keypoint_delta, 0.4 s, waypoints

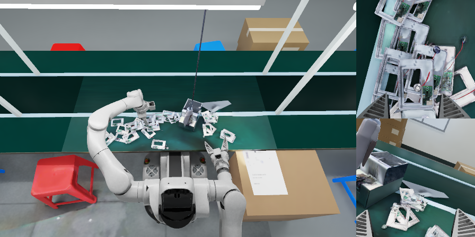R 265 1179 534, -2 36 93, 93 -34 15, 119. L -215 1280 746, 5 99 10, 28 8 -96, 72. Camera 1359, 2 86 51, 100 -2 0

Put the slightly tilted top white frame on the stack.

L511530503503499495498499503
